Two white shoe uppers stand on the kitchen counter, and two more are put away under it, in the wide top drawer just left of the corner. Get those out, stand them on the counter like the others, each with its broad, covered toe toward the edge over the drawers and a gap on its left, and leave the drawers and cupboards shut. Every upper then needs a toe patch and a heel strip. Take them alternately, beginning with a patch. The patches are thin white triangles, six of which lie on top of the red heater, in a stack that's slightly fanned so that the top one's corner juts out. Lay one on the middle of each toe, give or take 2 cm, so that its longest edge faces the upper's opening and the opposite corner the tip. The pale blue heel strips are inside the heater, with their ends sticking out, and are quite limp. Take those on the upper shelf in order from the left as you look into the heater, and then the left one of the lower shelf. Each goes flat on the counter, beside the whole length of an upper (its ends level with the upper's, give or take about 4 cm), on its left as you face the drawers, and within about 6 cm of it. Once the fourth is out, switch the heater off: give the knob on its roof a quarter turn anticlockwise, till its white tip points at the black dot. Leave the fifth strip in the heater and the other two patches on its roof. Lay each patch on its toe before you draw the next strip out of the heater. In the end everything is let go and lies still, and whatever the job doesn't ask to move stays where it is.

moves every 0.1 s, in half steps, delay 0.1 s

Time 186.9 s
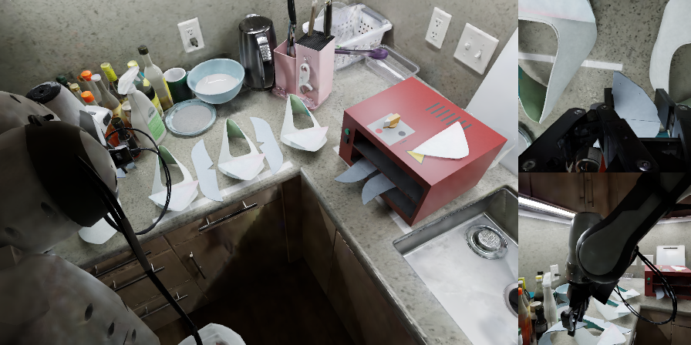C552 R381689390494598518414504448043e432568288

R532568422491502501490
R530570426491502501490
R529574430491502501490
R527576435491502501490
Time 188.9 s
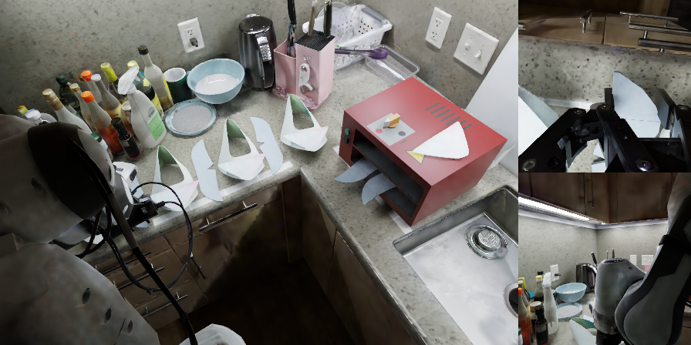C552 R391718368498600509415503448043e429571291

R502514494497504503490
R502512494497504503490
R502512494497504503490
R504512495
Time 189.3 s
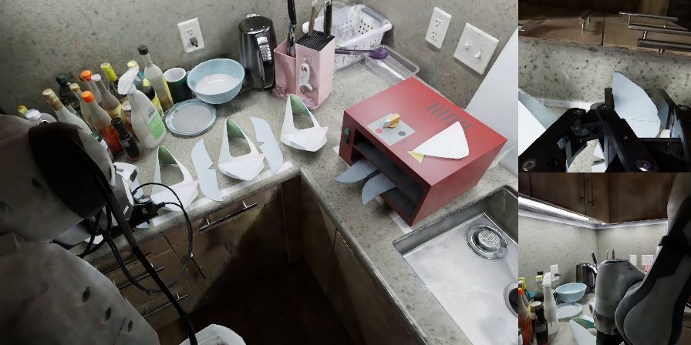C552 R391719367498600509414503448043e429571292

R503508497
R503504499
hold
hold
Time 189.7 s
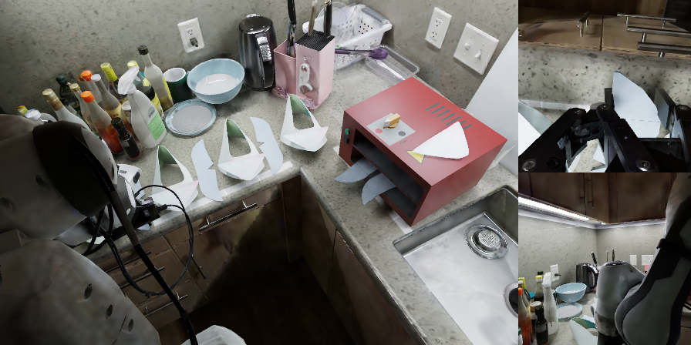C552 R392720367497600508414501449043e429572292

hold
R498498499500500500514
R498498499500500500511
R498498499500500500511
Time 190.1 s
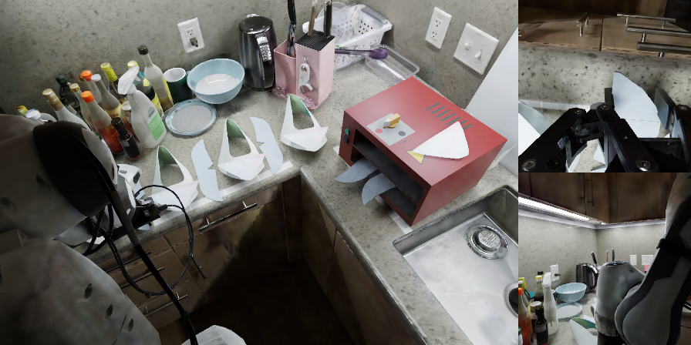C552 R392720367497600508414501449046e429572293

R500498500500500500505
hold
hold
hold
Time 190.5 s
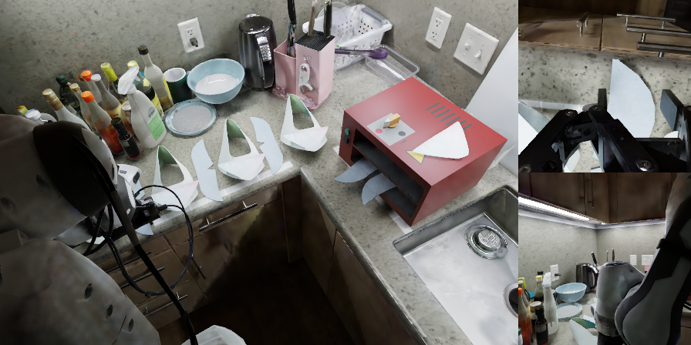C552 R391720367497600508414501449054e429571292

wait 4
R501466498
R502432494
R517396493
R536372486496504499500
R564386483497512497500
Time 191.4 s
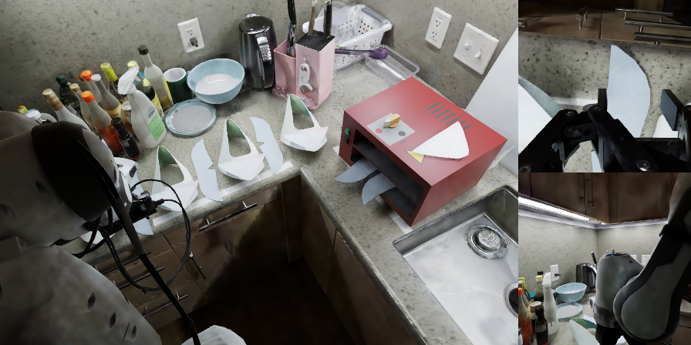C552 R390715368495599509414501449054e431570290

R586410482495522496500
R576448479495520496500
R583468483495522496500
R588478487495526496500
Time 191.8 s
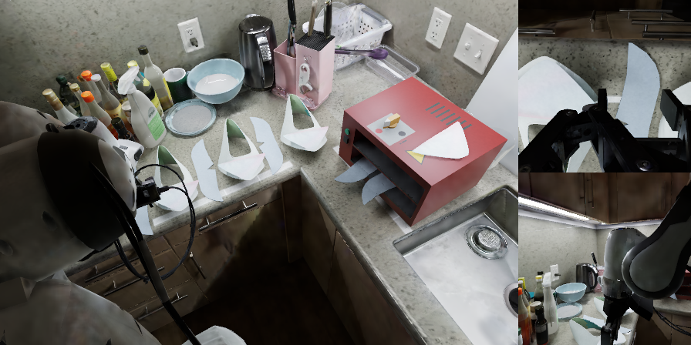C552 R400699369495599509410499456054e441562280

R597478492495528496500
R605476494495530496500
R607472495495532496500
R606470492495532496500
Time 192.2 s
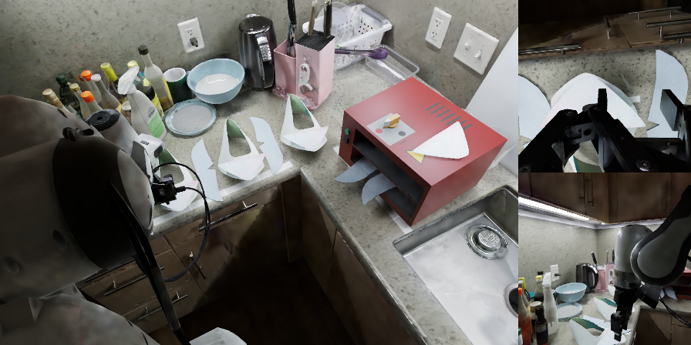C552 R413696370495600509405498468054e446560277

R604468492495532496500
R602468491495532496500
R573478488495522496500
R573478490495522496500
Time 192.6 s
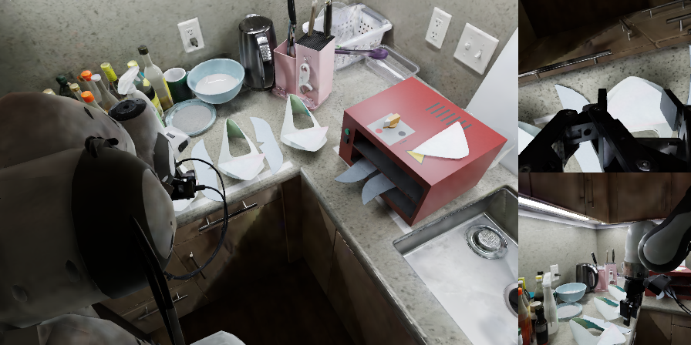C552 R425692371496600509402498482054e451559274

R577478489495524496500
R590476494495528496500
R601474495493530496500
R603472494493532496500
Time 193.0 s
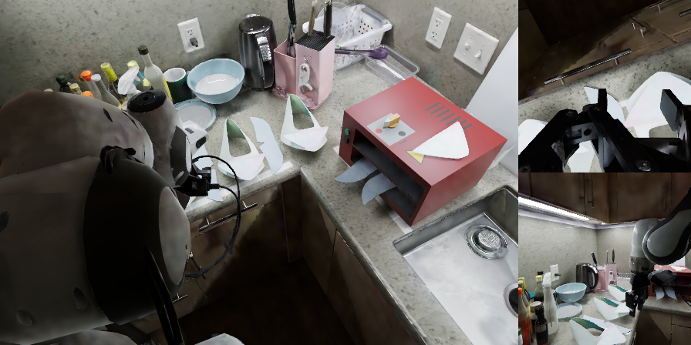C552 R438689372497600509400497494054e455558271

R602470495493532496500
R602470497495532496500
R601468501495532496500
R601468501494532498500
